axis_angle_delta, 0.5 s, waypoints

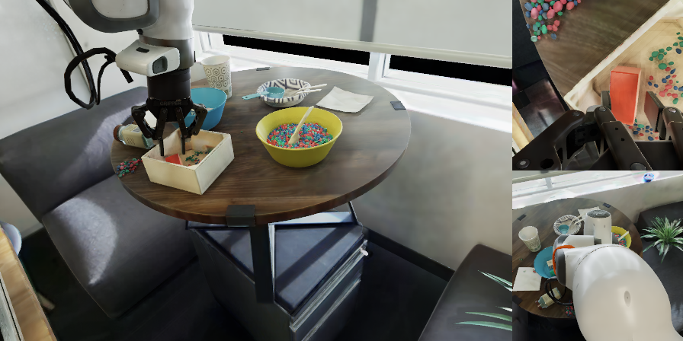R 455 -68 64, -20 11 -98, 88 -41 -22, 37. Camera 235 -583 379, 52 62 -60, 71 -70 -10

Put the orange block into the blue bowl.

position: 0.3 -0.2 0.0; rotation: 0.89 0.44 0.06 0.2; gripper: 3.7
